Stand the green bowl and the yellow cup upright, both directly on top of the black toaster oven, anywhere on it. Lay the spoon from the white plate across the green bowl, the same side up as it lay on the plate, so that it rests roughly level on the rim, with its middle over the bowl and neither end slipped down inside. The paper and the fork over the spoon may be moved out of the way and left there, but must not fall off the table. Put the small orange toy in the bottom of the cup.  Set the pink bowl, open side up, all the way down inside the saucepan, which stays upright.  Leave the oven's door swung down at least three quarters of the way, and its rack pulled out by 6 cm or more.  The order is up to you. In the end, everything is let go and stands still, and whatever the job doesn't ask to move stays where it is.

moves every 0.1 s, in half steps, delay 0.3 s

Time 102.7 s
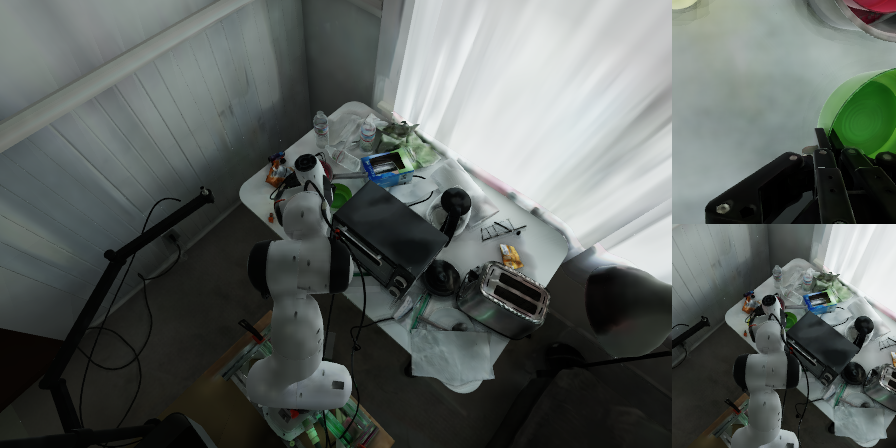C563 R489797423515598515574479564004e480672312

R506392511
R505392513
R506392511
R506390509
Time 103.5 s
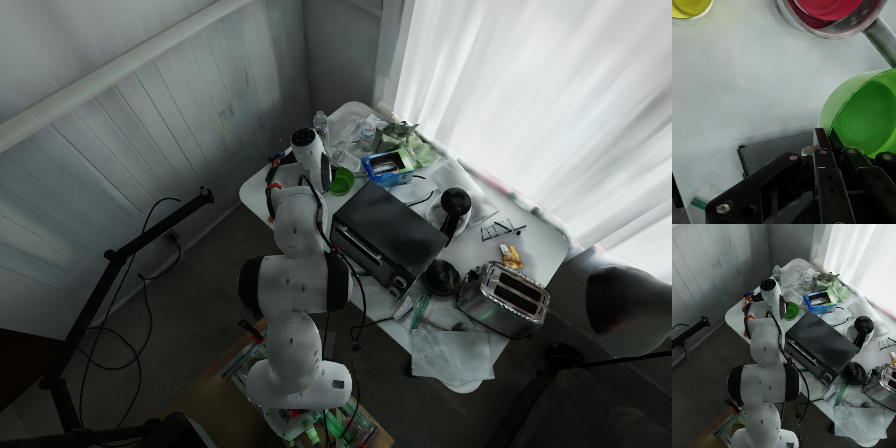C563 R490768422516598515574478563004e479664300

R546412466
R553418459
R557432449
R559444439
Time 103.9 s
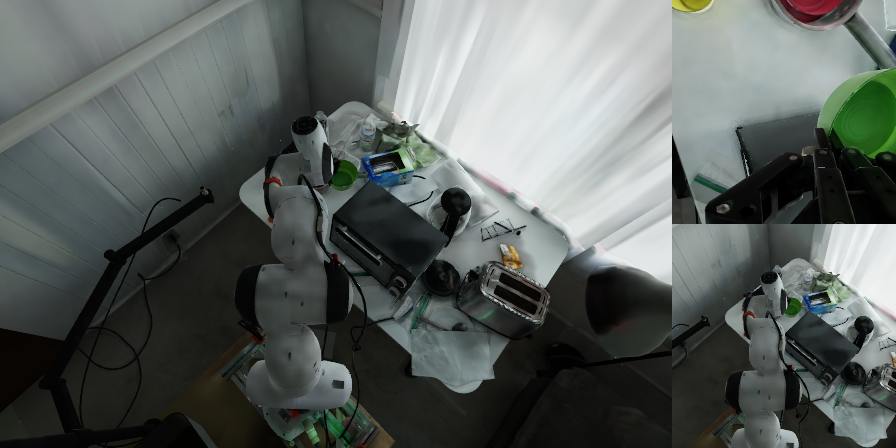C563 R492757420516598515574478564004e479662295

R561456430
R562464426
R562470424
R562476422
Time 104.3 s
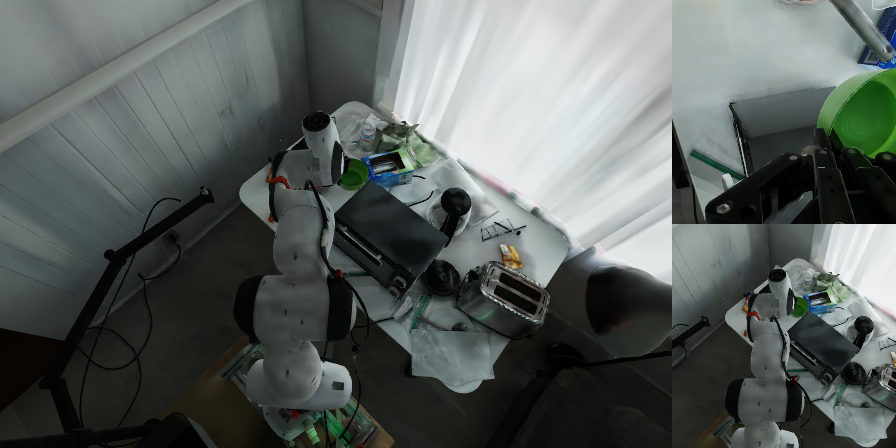C563 R502747413516598514574478563004e480658287

R560478424
R560478426
R561478428
R561478430
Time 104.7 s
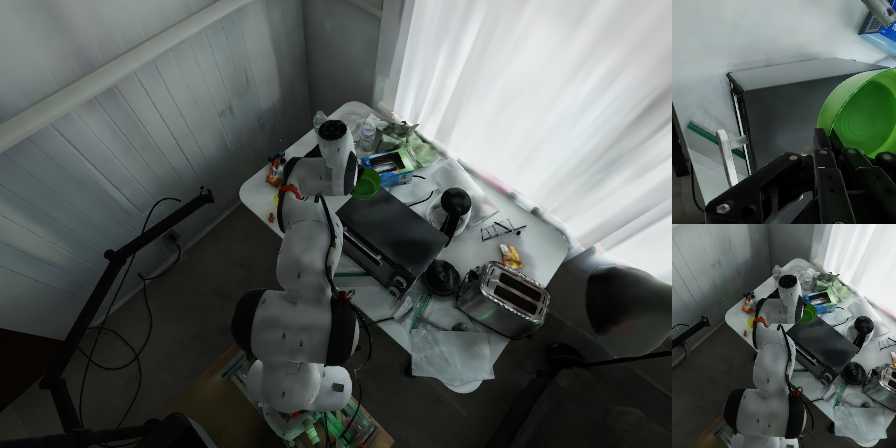C563 R512745403516598513574479564004e481656278

R562482434
R562484436
R565490440
R566494444
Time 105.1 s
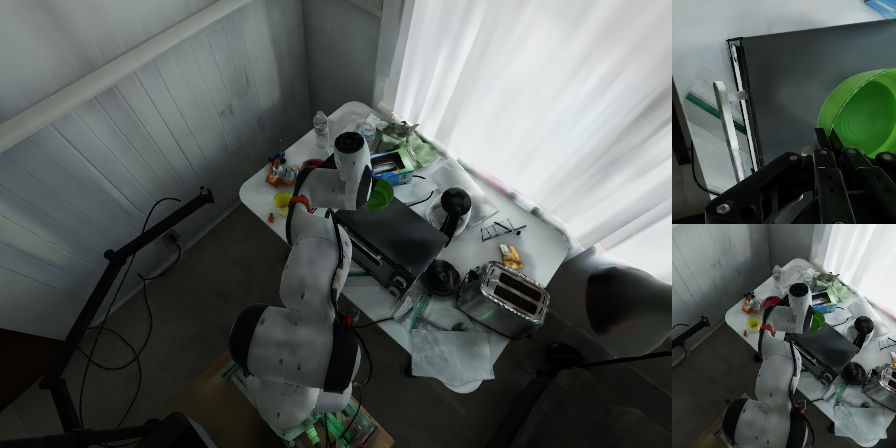C563 R521744391516598511575481564004e482654270

R569500447
R571506449
R572510451
R572514453
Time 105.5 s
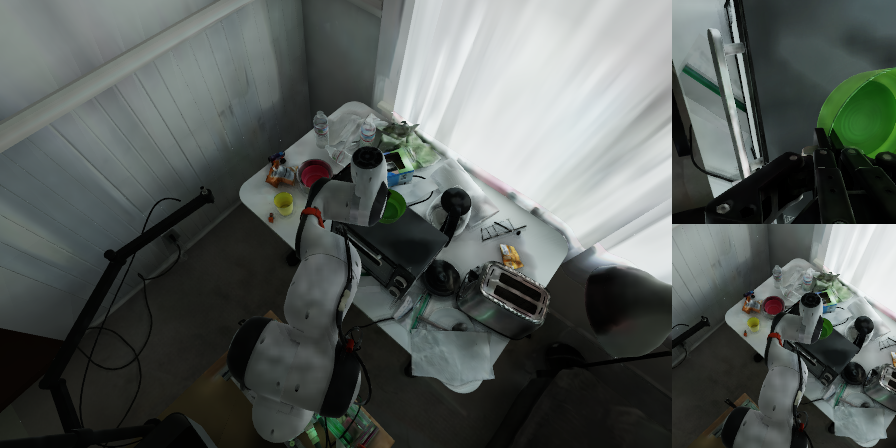C563 R530745381515598511575482564004e482654263

R569518459
R563520467
R545512481
R533514491
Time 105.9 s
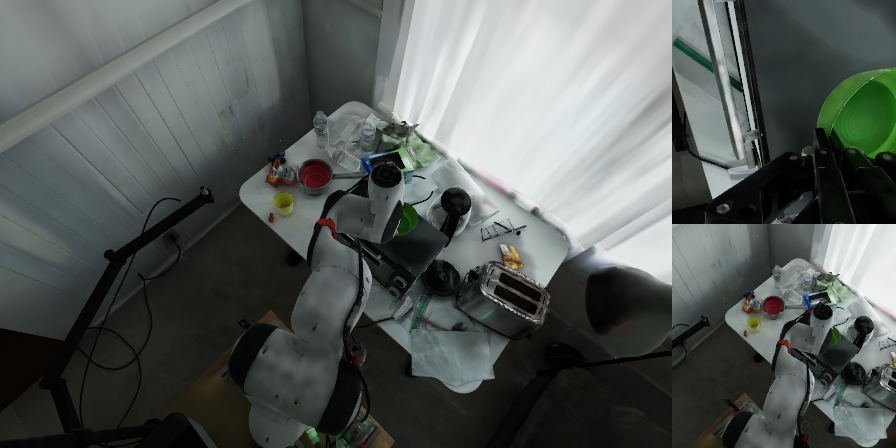C563 R540750372514598512575482564004e482654259

R526512499
R525514503
R526506505
R526504509
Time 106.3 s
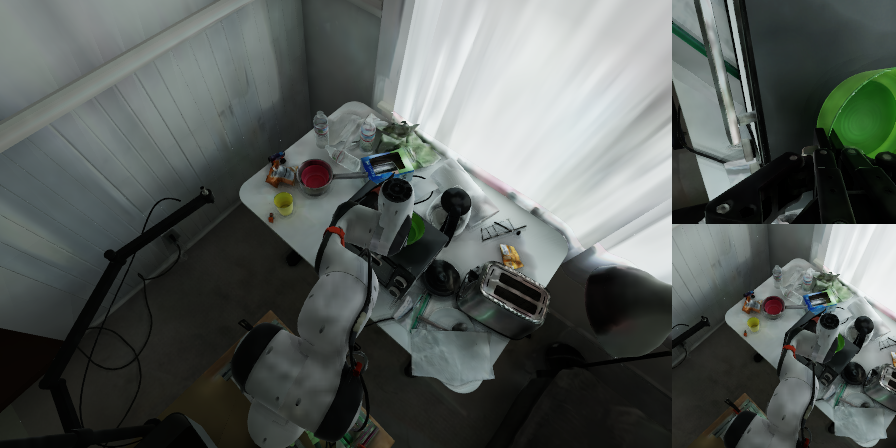C563 R545755367513598512575482564004e483654259

R525504511
R525504513
R525506513
R525506513
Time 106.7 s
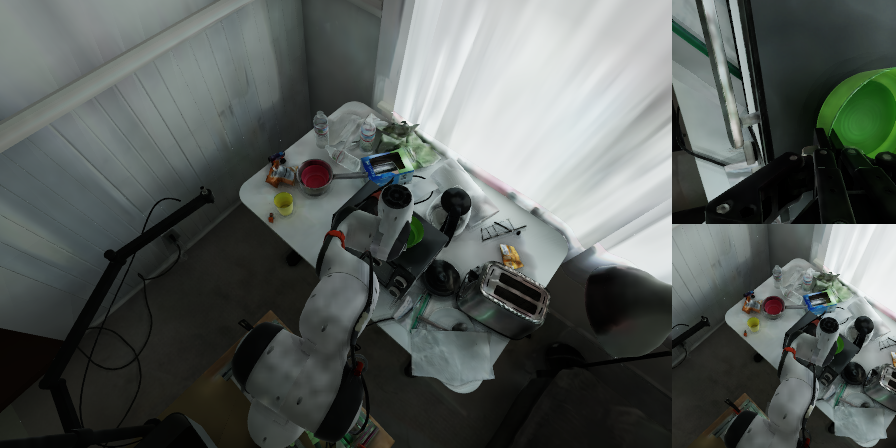C563 R545759366513598513575482564004e483654259

R527506513
R525504511
R524502509
R524502509
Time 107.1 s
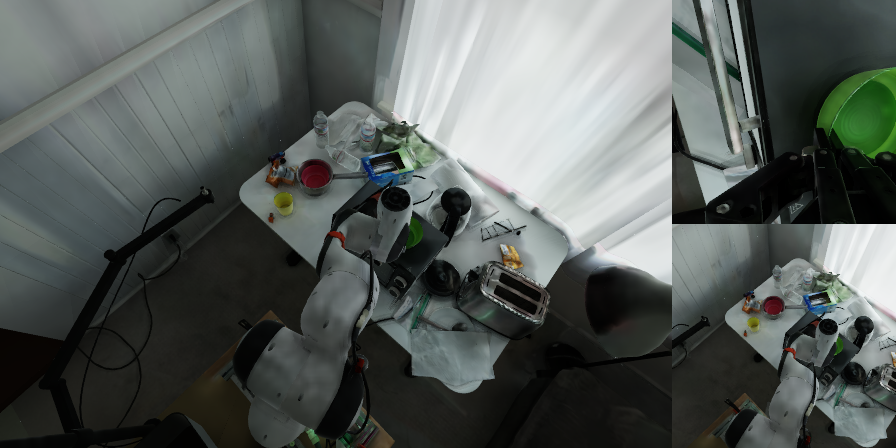C563 R545761366513598513575481564004e484654260

R524502507
R524502507
R524502507
R522500508
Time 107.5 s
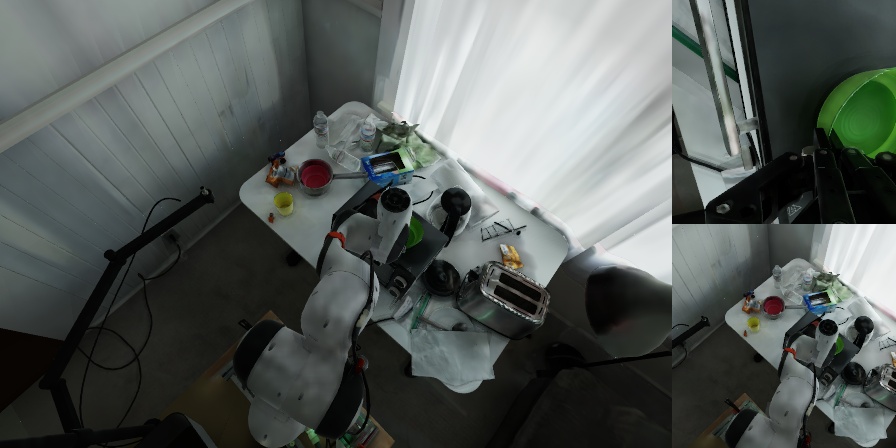C563 R545761367514598514575481564004e484654260

R516500507
R512498508
R506496507498500498522
R501496504498500500522
